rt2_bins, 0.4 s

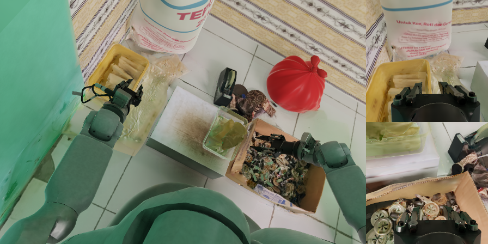R 510 -37 70, 3 56 -83, 100 -6 0, 45. L 402 471 137, 81 12 -57, 10 -99 -6, 33. Camera -8 312 1034, 39 -6 -92, 50 -83 26

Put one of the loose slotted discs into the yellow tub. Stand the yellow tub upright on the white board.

0 128 130 115 127 128 128 133 127 129 128 128 128 128 166
